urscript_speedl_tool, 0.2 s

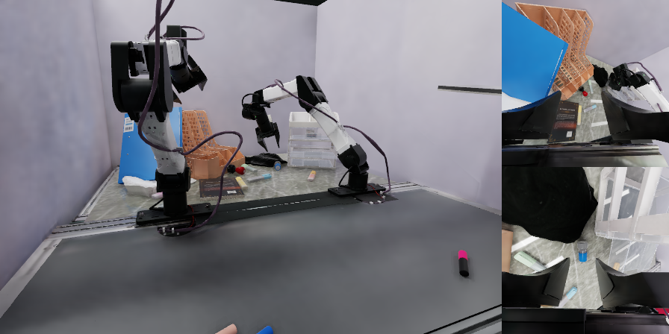R 103 197 1202, 35 80 49, 93 -35 -11, 57. L -221 -39 937, -14 29 95, 81 -52 28, 87. Camera 307, 0 24 97, 100 0 0

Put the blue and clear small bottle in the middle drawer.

speedl(in_tool([0.000, 0.000, -0.002, 0.02, 0.02, 0.00]), a=5) # right
rq_move(92) # right
speedl(in_tool([0.000, 0.000, 0.000, 0.00, 0.00, 0.00]), a=5) # left
rq_move(0) # left
